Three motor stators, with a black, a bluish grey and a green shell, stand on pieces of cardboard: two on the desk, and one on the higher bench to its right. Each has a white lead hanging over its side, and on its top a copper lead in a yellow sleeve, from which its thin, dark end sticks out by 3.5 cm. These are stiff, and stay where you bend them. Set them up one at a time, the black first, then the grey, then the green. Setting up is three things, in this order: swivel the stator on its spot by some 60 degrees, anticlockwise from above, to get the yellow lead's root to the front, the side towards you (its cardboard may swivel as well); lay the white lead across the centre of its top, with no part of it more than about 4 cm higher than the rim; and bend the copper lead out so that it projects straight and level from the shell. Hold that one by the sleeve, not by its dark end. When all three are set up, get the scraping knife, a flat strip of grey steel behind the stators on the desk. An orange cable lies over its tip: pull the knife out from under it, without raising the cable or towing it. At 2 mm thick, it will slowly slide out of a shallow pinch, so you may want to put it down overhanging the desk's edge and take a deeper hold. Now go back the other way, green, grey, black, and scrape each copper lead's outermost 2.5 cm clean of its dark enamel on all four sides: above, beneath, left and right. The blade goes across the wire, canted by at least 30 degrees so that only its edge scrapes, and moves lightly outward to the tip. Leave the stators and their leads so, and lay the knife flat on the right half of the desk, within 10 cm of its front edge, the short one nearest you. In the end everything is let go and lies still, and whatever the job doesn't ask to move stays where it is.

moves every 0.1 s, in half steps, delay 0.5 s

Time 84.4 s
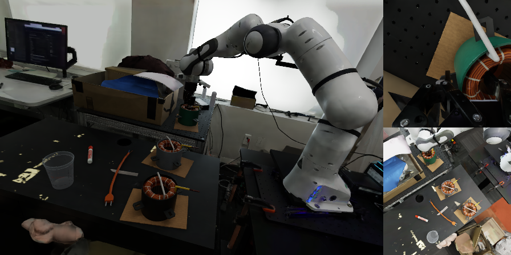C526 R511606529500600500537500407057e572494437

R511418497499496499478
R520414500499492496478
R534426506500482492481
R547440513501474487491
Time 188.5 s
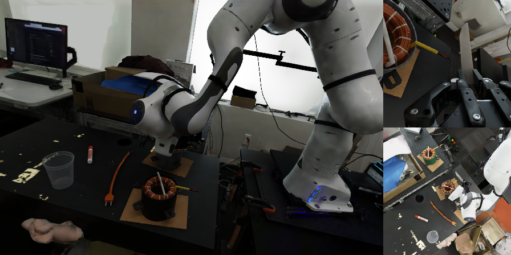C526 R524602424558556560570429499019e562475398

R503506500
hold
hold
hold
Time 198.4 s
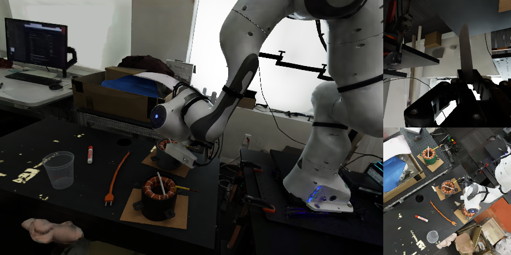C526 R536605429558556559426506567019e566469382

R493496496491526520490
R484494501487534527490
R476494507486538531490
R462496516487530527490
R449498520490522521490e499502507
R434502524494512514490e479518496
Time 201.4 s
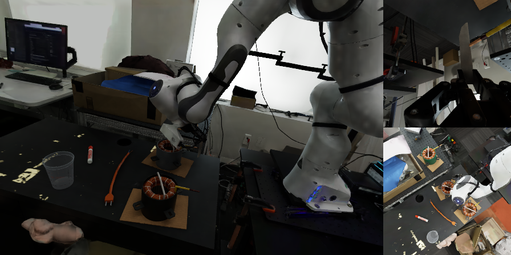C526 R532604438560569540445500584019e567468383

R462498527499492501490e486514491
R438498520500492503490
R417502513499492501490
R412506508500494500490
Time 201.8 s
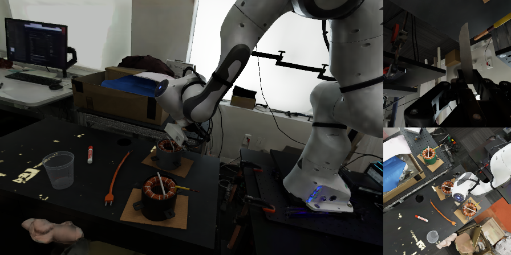C526 R536604441561570538447500584019e568467384

R417508510500496497490
R435510506500496494490
R448510501501496493490
R465510493501496493490
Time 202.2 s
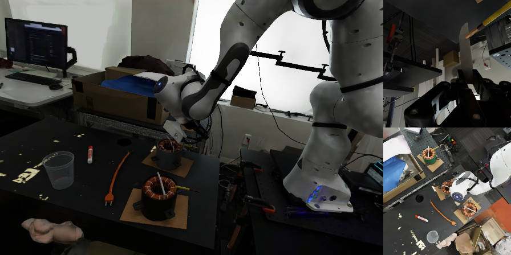C526 R533603442559571539445500584019e568467383

R476508484500498494490
R484508482
R489506483
R497506486
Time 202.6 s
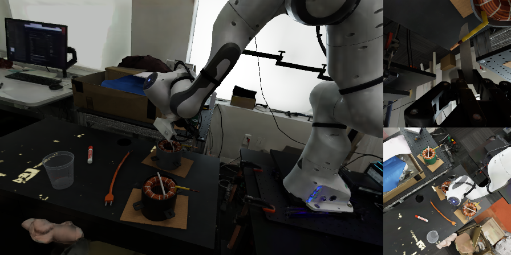C526 R523602442557572539444498583019e565470382

R504506490
R513506490
R521508490
R527506490e506494486
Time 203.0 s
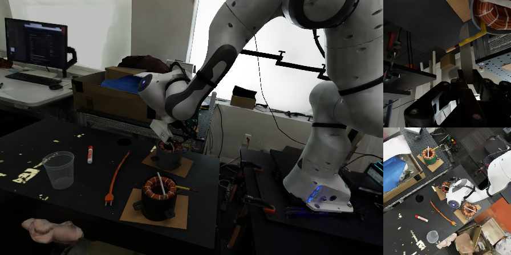C526 R521603439557571540444499583019e563472381

R527504490e510492484
R527502490
R525500492
R525502492
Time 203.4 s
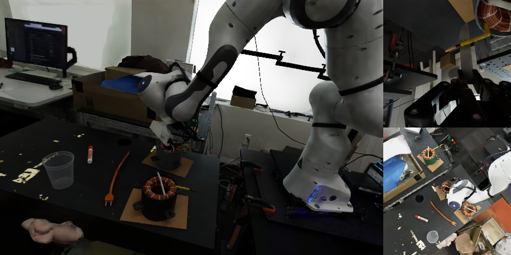C526 R521603438558571540443500582019e563472380

R525502494
R527500499
R525500500
R523500503
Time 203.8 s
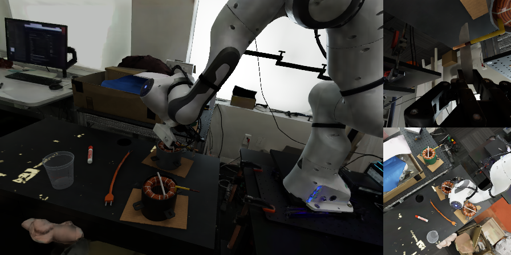C526 R525604436560569540444500583019e564471379

R518500504
R516500507501496504490e514488489
R516498510501496504490e514488489
R517498509501496504490
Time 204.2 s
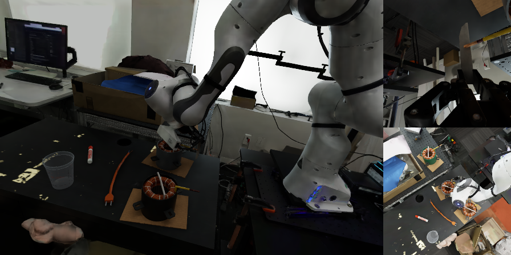C526 R530604435560569539445501583019e565470378

R510500504483476491490
R504500504465456482490
R497500508441428466490
R494500511424406455490
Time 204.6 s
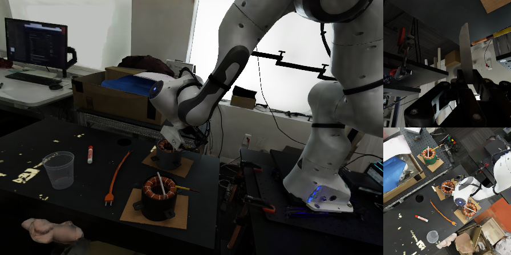C526 R533604434560570539445501584019e567468378

R494498514412392446490
R494498517408386442490
R494496517407384440490
R493496516407382440490
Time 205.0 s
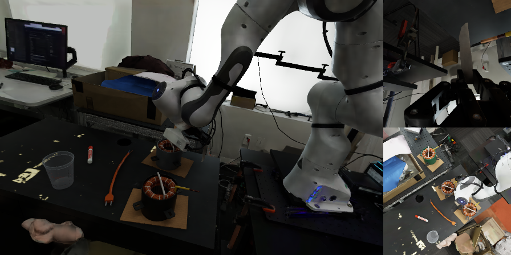C526 R536604434561569539437513576019e568467377

R496496516405382439490
R497496514405382439490
R497494514407382438490
R497494517407380438490
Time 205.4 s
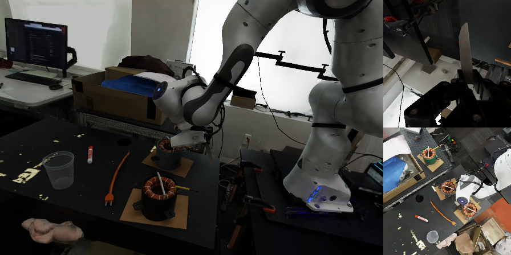C526 R535605433560570539421556523019e569466381

R497492517407380438490
R500492517408380436490
R500490517408380436490
R500490517410382438490
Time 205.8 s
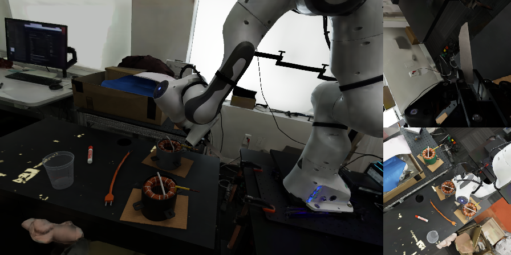C526 R535605433560570538449570451019e570465385

R497490517435412455490
R496492518434412453490
R496492518427404449490
R496492518417390442490
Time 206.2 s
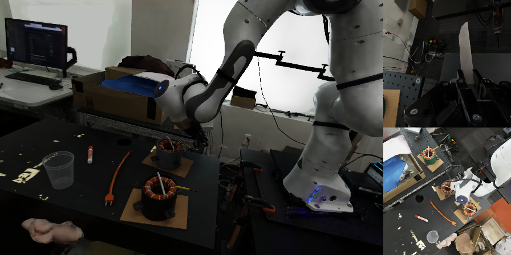C526 R535605433559571538510541409019e570465389

R491492520412384440490
R490492521421396446490
R489492520432408452490
R489492520456436467490
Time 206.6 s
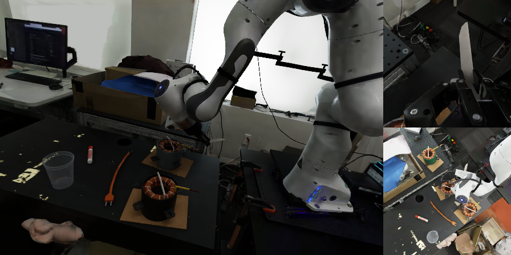C526 R536605432559571538558496418019e571465392

R487492521476462482490
R486494520489480492490
R486494520496488496490
R486494520500490497490
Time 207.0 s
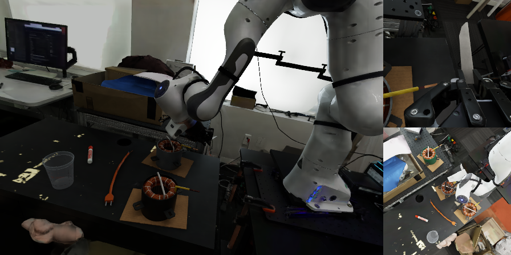C526 R536605432559571538581451468019e572465394

R487494518501492499490
R489496517
R492498511
R496500507
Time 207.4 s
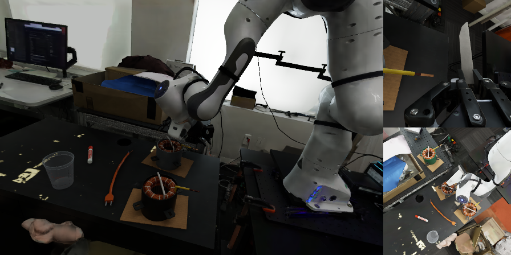C526 R537605432559571538579440491019e572465395

hold
R500504500
R501504499
R501504499
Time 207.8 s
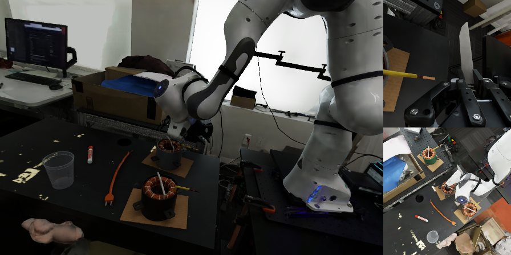C526 R535604434558571540579439493019e572465396

R501504499
R501504499
hold
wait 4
R499508493503498500490
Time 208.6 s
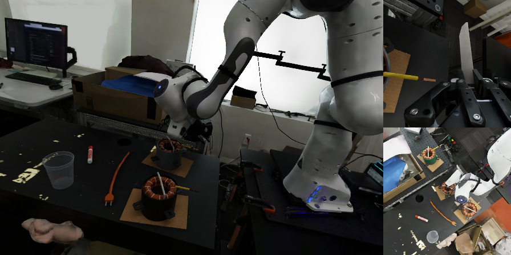C526 R535604435558571541579439494019e572465396

R499516487506494497490
R499530473511490494490
R499542462516486490490
R501554451521482487490
R500560446525480486490
R499560448525480486490
R497558452524480487490
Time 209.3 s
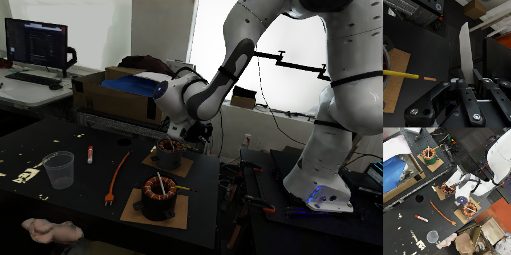C526 R535605434558570542579438495019e571466396

R493548465520484489490
R489538475517488492490
R477524489511492494490
R467514499508496497490
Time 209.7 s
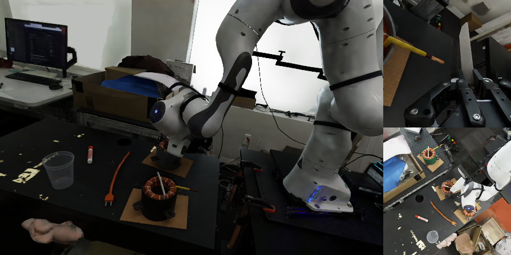C526 R536612427557562554575434496019e564471391

R450504510507498499490
R438498514
R429496517
R425498515
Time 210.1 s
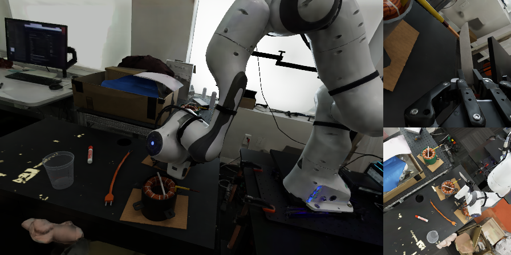C526 R535620420555554564571430497019e557479386

R435498514
R446500514
R466496511
R482490507
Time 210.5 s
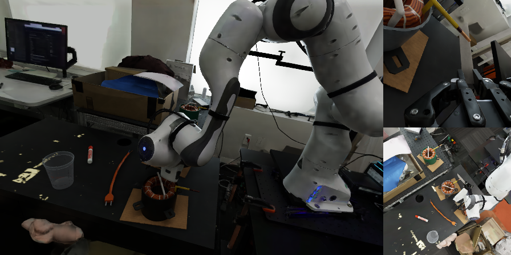C526 R529621421554552566572430496019e554484385

R493484504
R501478501
R511480500
R517480497
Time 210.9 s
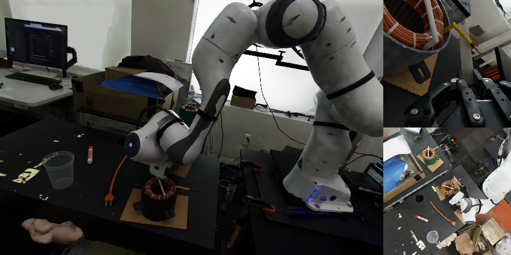C526 R519620422554552567572431496019e552487385

R524478496
R533478496
R538476493
R542476492
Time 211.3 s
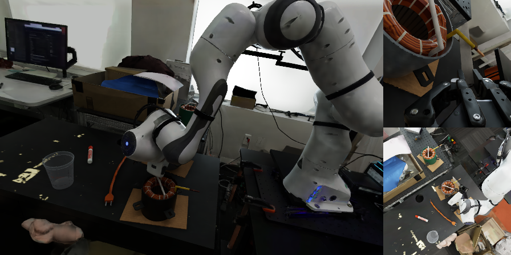C526 R517619423554551567572430495019e551488385

R544474490
R542476489
R544478487
R544480487
R547484487
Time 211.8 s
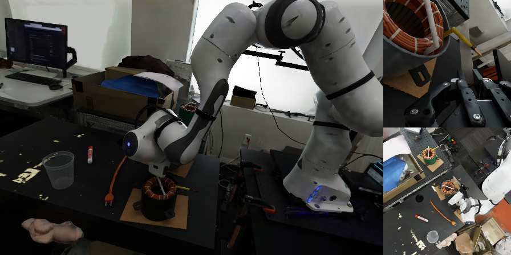C526 R519618423555550567571429495019e552487385

R550486487
R552488487497502506490
R554488486497502506490
R547476487497502506490
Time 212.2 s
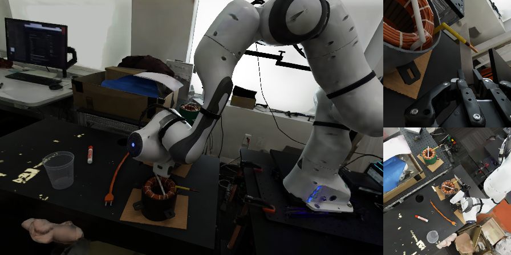C526 R523617422555549567569428496019e553485385

R537466489497502506490
R528446489496502507490
R525430489496502507490
R525426489496502504490
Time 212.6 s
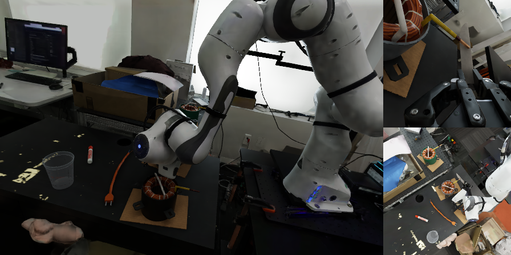C526 R528616422556549567569428495019e555483385

R528428489
R530448490
R528466489494502500490
R528480489493504499490
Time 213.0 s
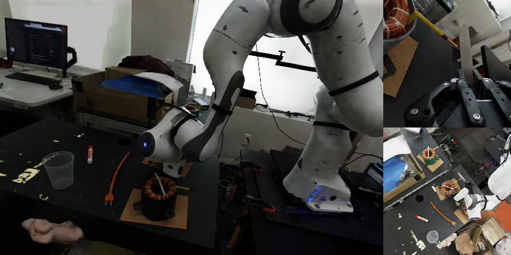C526 R531613421555549568570428495019e557479384

R527488487494504497490
R525490489494504497490
R523490489493504499490
R518490490494502500490
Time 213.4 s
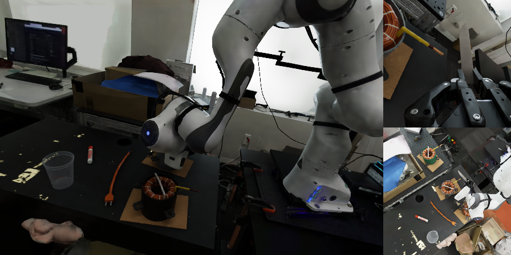C526 R531605421553550568571430495019e562473384

R511492494
R504496496
hold
R497506497
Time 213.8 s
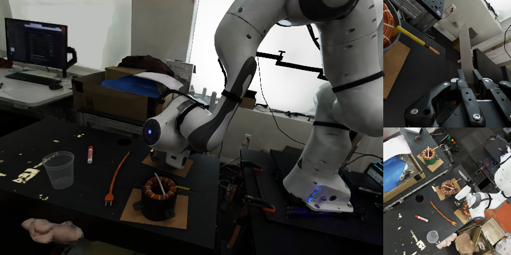C526 R533604421554550568571430495019e563472384

R497508500
R497506500
R497504500
R497504503
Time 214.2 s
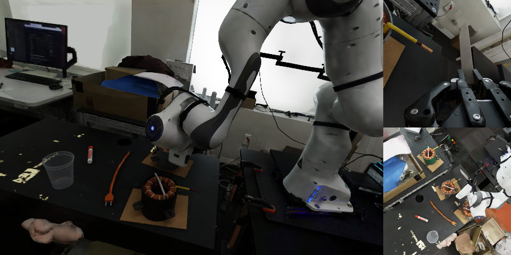C526 R535602420555550567571429495019e565470384

R499502501
R499502501
hold
hold
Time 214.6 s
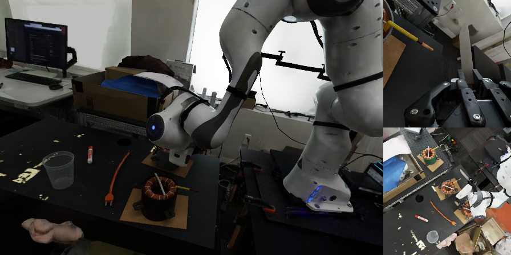C526 R535603419554551566571430496019e565469384

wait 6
R492502492501502499490e493508493
R476496462504504499490e484516473
R456492417504506499490e476528445
R438484364506508497490e470540411
R431476315507510496490e470552380
R435474279507508493490e476562357
R447474262506506492490e486570350
R465478269504502493490e497570359
R479482303501502493490e503564381
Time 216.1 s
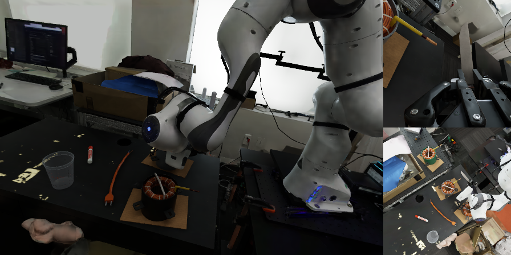C526 R532603414555552565572430495019e564471379

R487488363501502493490e502552417
R490492431501504493490e497538455
R492494480501506493490
R493494504501506493490
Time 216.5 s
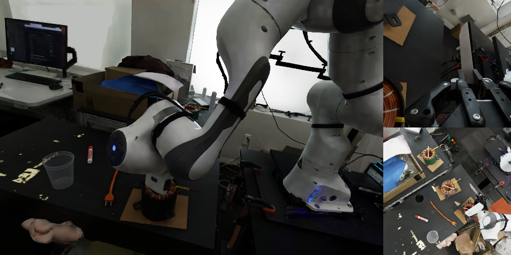C526 R524599380557552564571430492019e563477361

R497494508501506493490
R500492503500504494490
R504492499500504494490
R503494497
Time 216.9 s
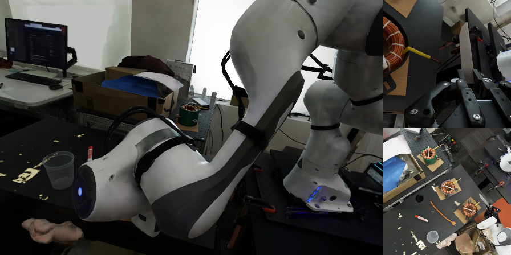C526 R523598358556551565571430493019e565482347

hold
hold
hold
hold
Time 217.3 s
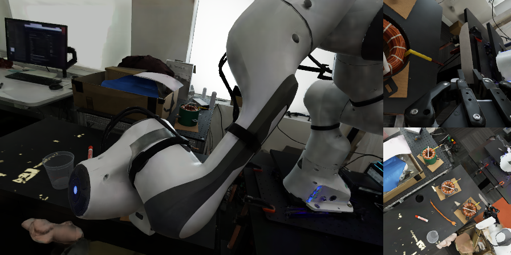C526 R522598359558550565570430492019e564484347

hold
hold
hold
hold
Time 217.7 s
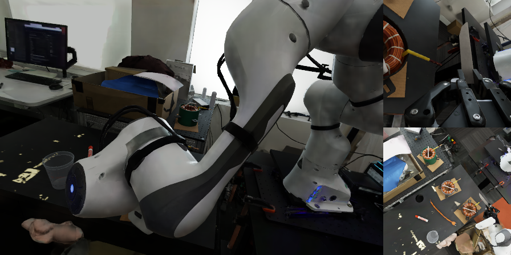C526 R522597358559549564569428491019e564484347

hold
hold
R497508503
R494518503
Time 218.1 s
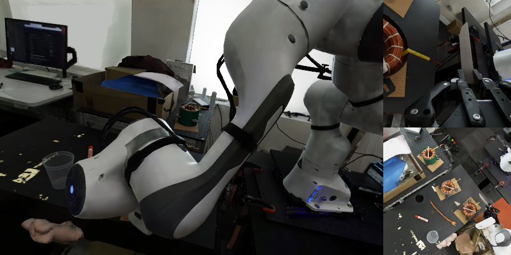C526 R522597358559549564569428491019e563485347

R489540503
R483560503
R479576501
R476586501
R477580500
R480570497
R484558496
R489550494
R493538493
